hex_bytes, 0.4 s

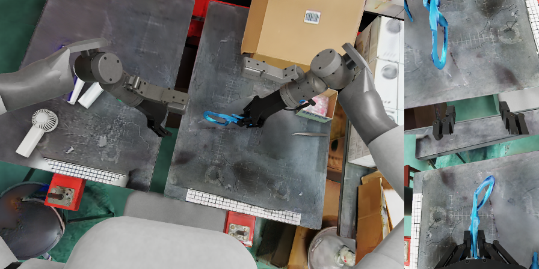R 168 758 240, -61 76 -21, 14 37 92, 9. L -12 772 238, 56 81 -16, -28 0 -96, 61. Camera 867, 8 96 25, 100 -9 0

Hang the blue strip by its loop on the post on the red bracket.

7F780C7FB7FC7F87FDFFF800800800800800800264
